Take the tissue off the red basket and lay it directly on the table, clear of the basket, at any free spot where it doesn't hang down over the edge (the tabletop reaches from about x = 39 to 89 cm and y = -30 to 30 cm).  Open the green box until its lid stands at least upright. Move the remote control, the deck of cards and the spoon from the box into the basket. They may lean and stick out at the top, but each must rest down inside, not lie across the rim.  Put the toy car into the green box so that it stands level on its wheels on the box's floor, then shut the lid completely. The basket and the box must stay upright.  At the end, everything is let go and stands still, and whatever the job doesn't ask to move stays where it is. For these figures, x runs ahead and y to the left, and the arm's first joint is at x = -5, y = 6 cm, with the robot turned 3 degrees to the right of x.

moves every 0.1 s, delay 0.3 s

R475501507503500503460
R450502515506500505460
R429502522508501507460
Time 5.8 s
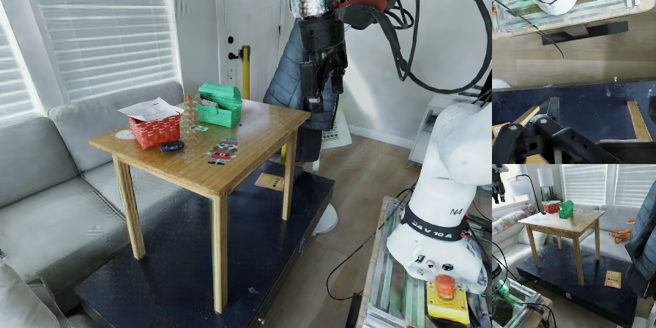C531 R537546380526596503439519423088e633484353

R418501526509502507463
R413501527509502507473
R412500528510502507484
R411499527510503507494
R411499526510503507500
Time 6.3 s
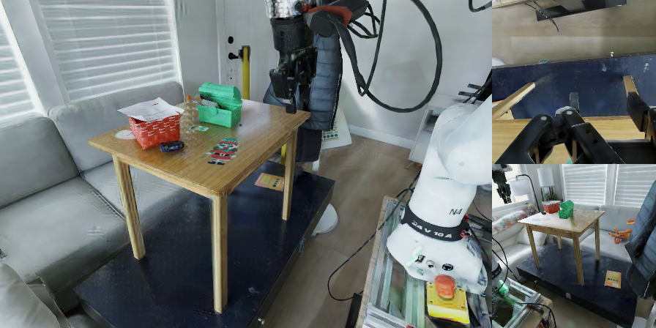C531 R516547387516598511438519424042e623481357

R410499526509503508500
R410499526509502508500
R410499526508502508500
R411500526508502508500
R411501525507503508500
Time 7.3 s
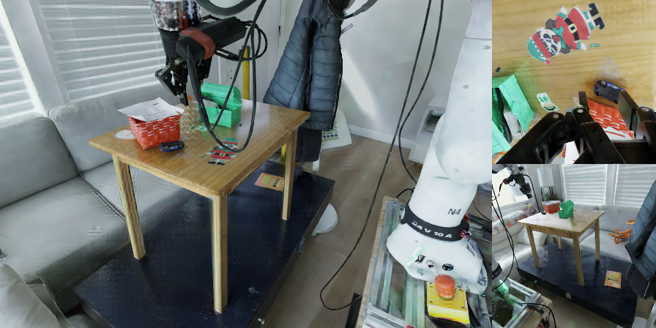C531 R460550406498594534432524430036e581484378

R436504518503503503500
R441503517503503503500
R459500512502503502500
R475498508502503501500
R488496505
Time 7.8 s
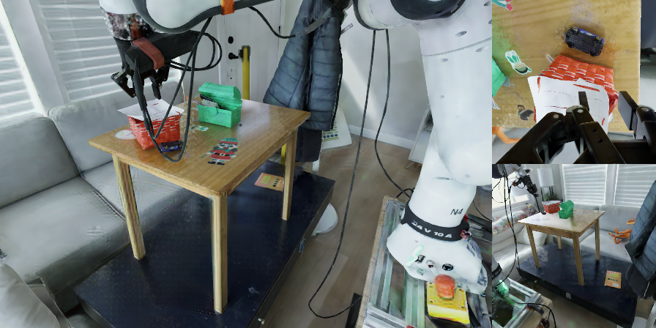C531 R432553413492592539431523431036e559497386

R495494504
R498493503
R500494503
R500496502
R499499502
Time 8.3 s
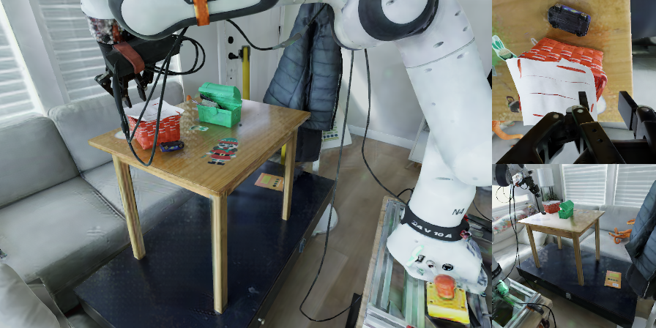C531 R426553414491592539429522433036e551504386

hold
hold
hold
hold
hold
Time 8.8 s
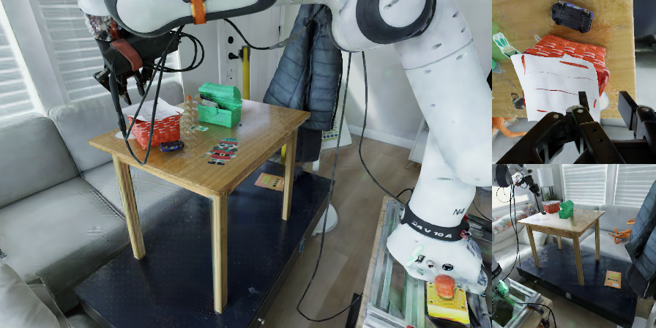C531 R426552415492591541429523434036e550505386

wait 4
R501509503497499497500
R500519507494499494500
R499528511492499492500
R495535512490499491500
R494533510490498493500
R493529508491498494500
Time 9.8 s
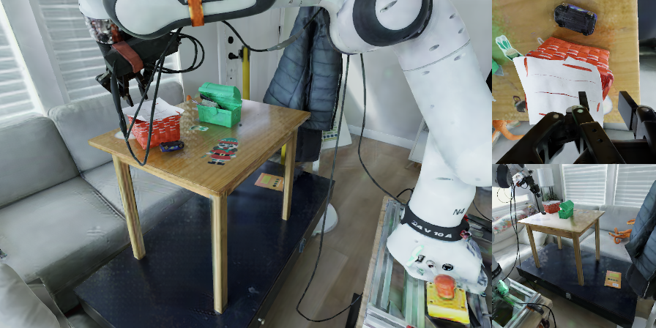C531 R427555417496592539429525434036e548508386

R494521503493498497500
R495515501495498499500
R497508498496498500500
R498503497496498500500
R498501498497498500500
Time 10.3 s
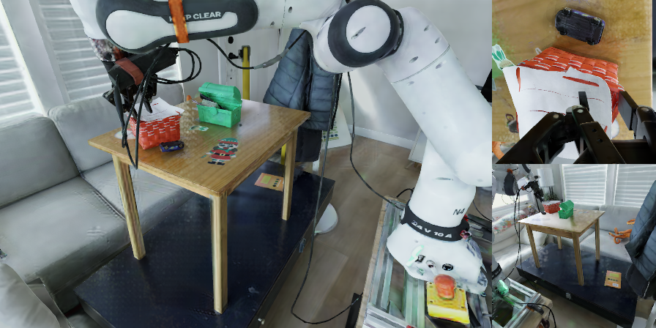C531 R426566421503594533431526433036e542516388

R498501498497498500500
R498501498497498500500
R498502498497498500500
R498501499
R498501500
hold
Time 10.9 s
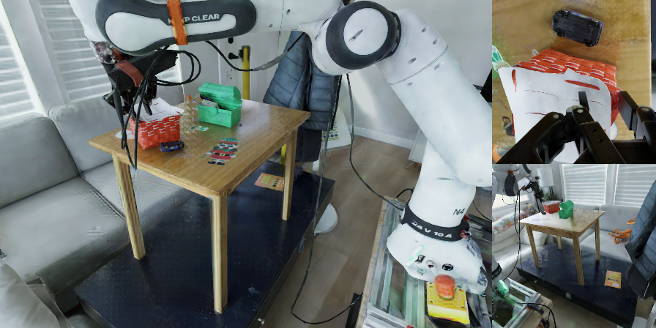C531 R426566421503595532431525432036e542516389

hold
hold
hold
R500500499500500500464
R500500500500500500464
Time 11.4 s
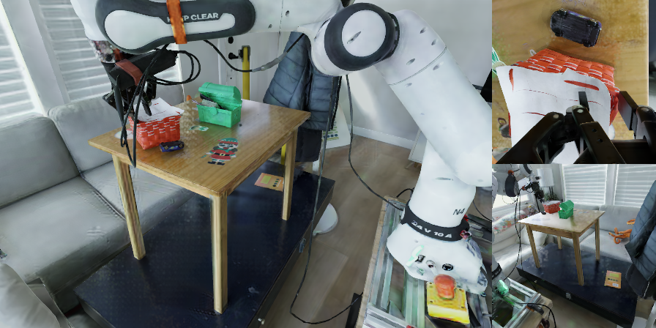C531 R425567421503595530432524431036e542517389

R500499500500500500468
R500499500500500500478
R500499500500500500489
R501500500500500500491
R501493500500500500491
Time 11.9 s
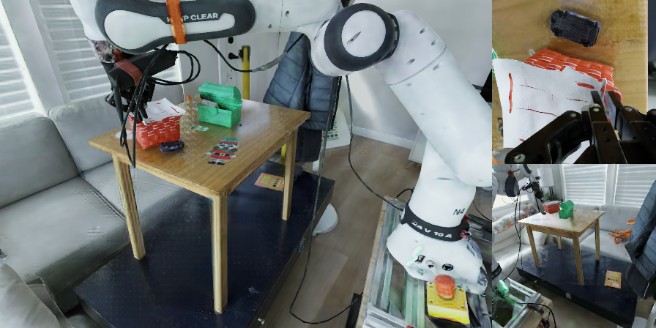C531 R425567421503595530432524431010e542517389

R501485500500500500491
R505467501502500502491
R508452502505500505491
R513439503507500507491
R519430505509501508491
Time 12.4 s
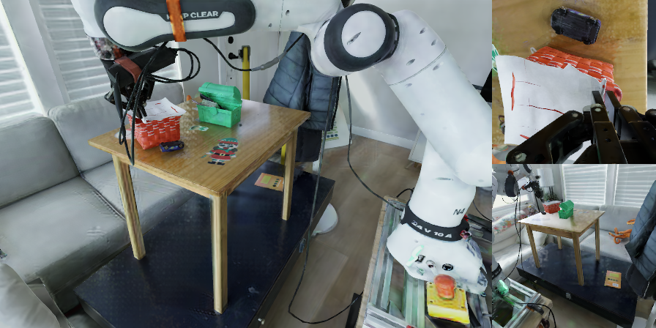C531 R425563421501595531432523430009e542516388

R523429506511499508491
R526432507512498508491
R528449507511493506491
R531465507511489504491
R533483506510483501491
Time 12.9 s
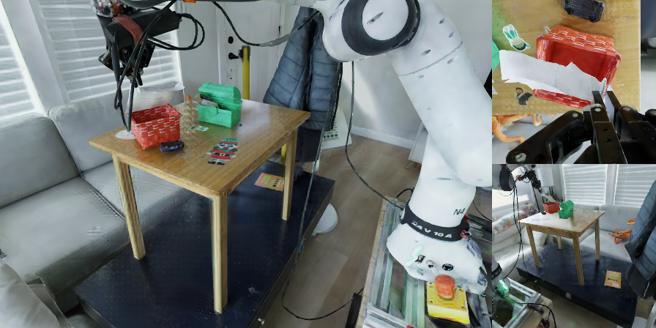C531 R427542421492593536430520431009e548508387

R536494502509479499491
R540503498508475497491
R543506496508473497491
R547509494508470496491
R550510493509468496491
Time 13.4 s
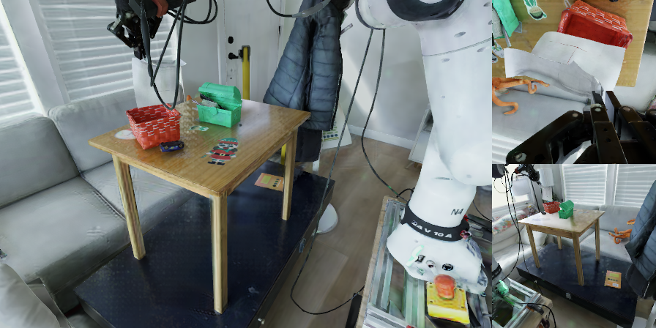C531 R432528423478588541445523420009e565493385

R553511492509466496491
R554512492510465496491
R555513493510464496491
R554513494511464496491
R544512496509475497491
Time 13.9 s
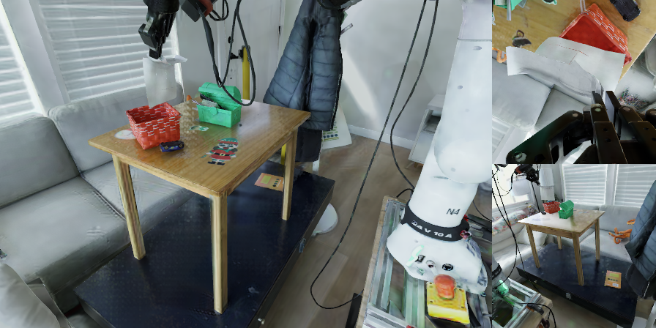C531 R442528422464587534483530406009e584483380

R533510496507486498491
R522510495504494499491
R514509495503497500491
R510509496
R509508497
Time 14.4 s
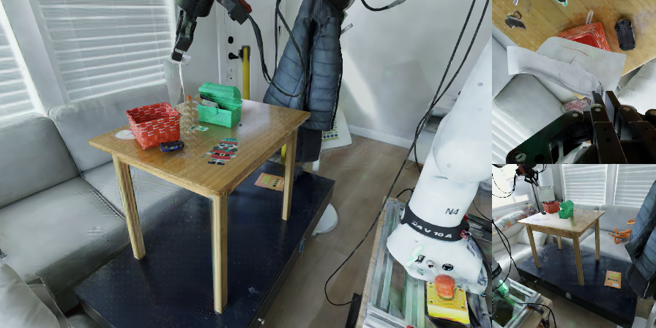C531 R454529421457586528512537408009e597479373

R508507498
R507504498
R504502498
hold
hold
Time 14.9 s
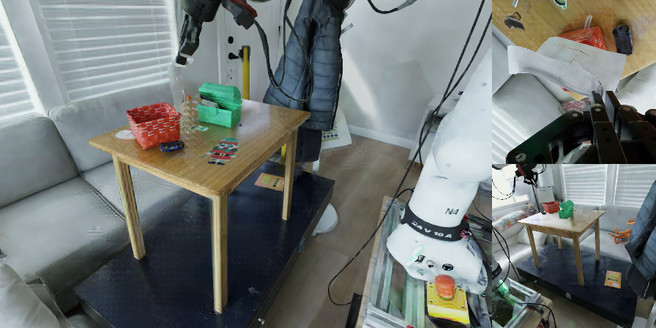C531 R456531421456585529514538409009e599479371

R498500500
R497500501
R497500501
R497500500
R497500500
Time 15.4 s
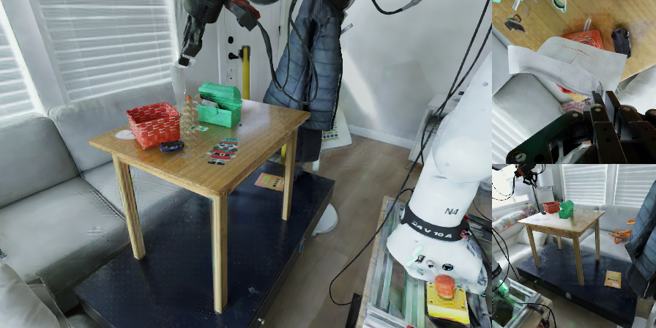C531 R457531420456585530514539409009e601478370

R497500500
R497500500
R497500500
R506520501501500497491
R514539501503500495491
R524555502505500492491
R531563503507501491491
R538556503508502492491
R544547503508502492491
R549538503508502493491
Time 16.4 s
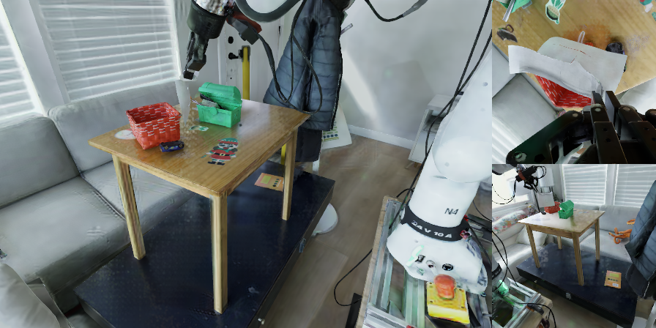C531 R460544420462587531518539410009e601478369

R552533503507502494491
R552533503507503495491
R551534504506503496491
R549537504506502497491
R546539504505502498491
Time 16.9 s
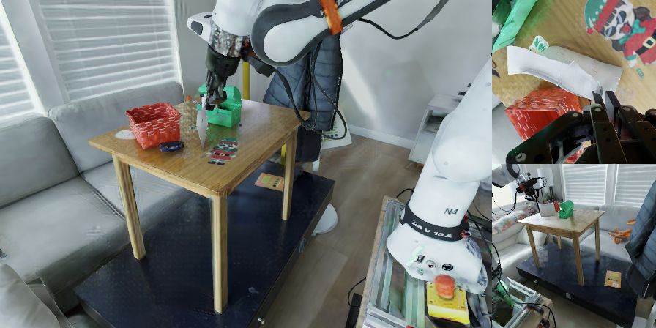C531 R472561421471589535522542412009e603478367

R544541504506502498491
R542541504506502498491
R536536503505502499491
R531530502504502500491
R522517501503502501491
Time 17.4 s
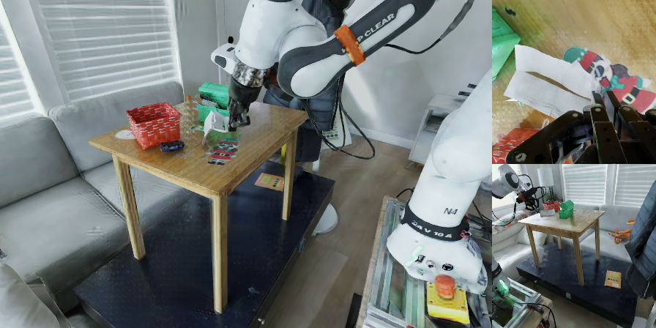C531 R488578421476589538525544414009e608478363

R515506501503502501491
R509498501503502502491
R507495501504502502491
R506496502504501501491
R507496502503501501491
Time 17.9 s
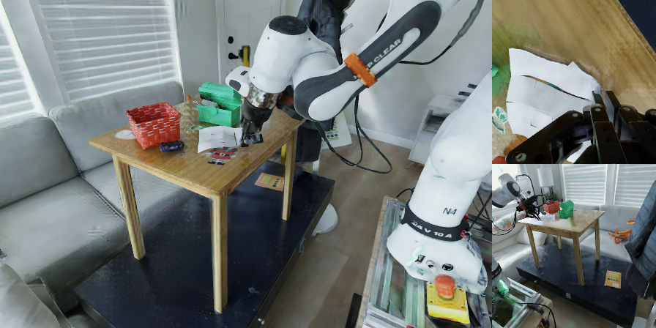C531 R494587421477589539525544414009e609479362

R506497501
R504498501
R502499501
R501500500
hold
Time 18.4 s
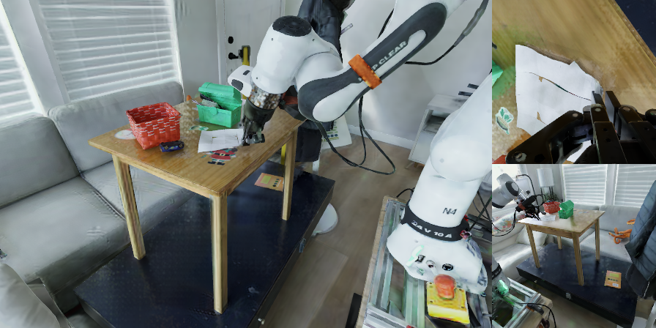C531 R495586422477588542523546415009e610479361

hold
hold
hold
R498500500500500500540
R498500500500500500540
R499500500500500500540
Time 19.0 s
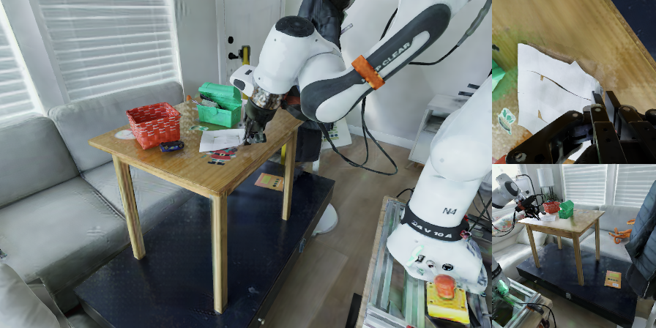C531 R496586422477588542523547415009e611479360

R499500500500500500540
R499500500500500500540
R499500500500500500540
R499500500500500500537
R499500500500500500528
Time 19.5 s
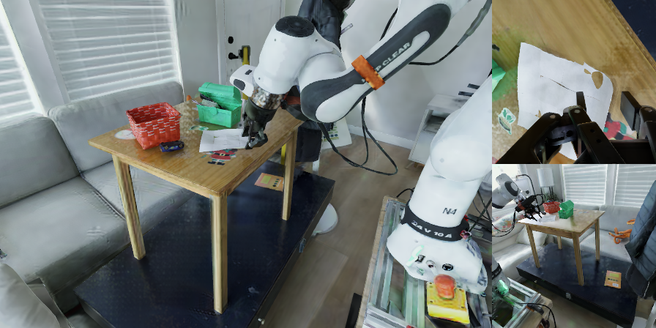C531 R496586422477588542523547415050e611479360

R499500500500500500518
R499500500500500500508
hold
hold
hold
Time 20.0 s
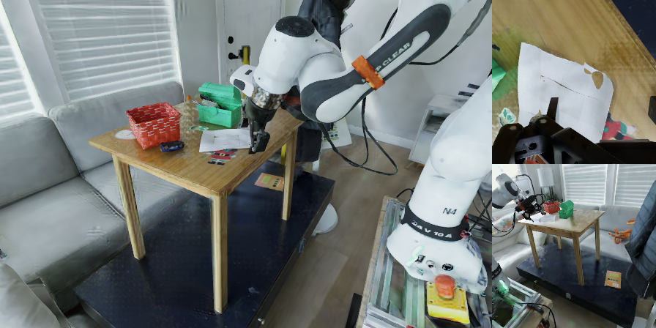C531 R496586422477588542523547415088e611479360

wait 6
R501490496
R503480492
R496469488497506502500
R491460485495512504500
R473469488492523508500
R456483491489531511500
R444499493486537513500
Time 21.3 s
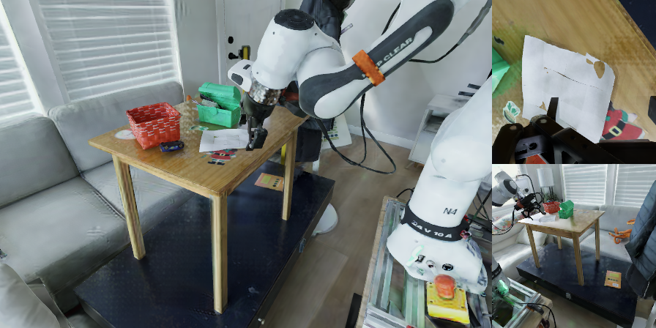C531 R493579420476587542518547413088e610479360

R435510497484540513500
R433514501483541513500
R432514502483541513500
R432512502483542513500
R433511501484543513500
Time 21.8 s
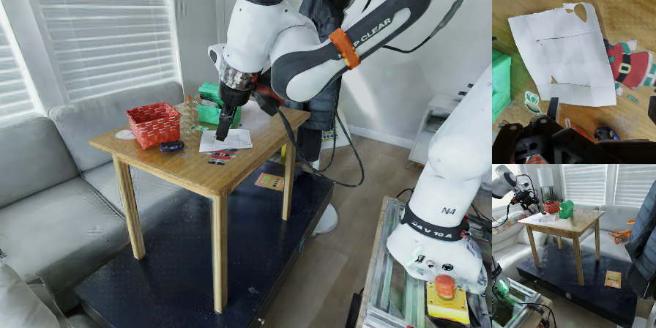C531 R475575417477588540471533410088e600479367

R433510500484544513500
R434510498484544513500
R452509496488531508500
R471507497493518503500
R488504498497508499500
